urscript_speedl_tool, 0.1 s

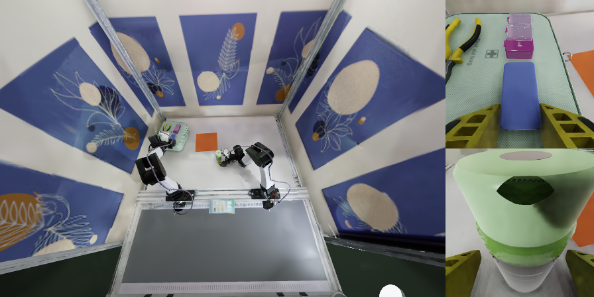R -47 921 454, -94 32 15, 17 1 99, 89. L -435 839 574, 14 57 81, 99 -1 -16, 36. Camera 942, -2 86 50, 100 2 0

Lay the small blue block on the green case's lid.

speedl(in_tool([-0.012, -0.005, -0.008, 0.02, -0.03, 0.02]), a=5) # right
rq_move(19) # right
speedl(in_tool([0.002, -0.007, 0.001, 0.00, 0.03, -0.01]), a=5) # left
rq_move(255) # left
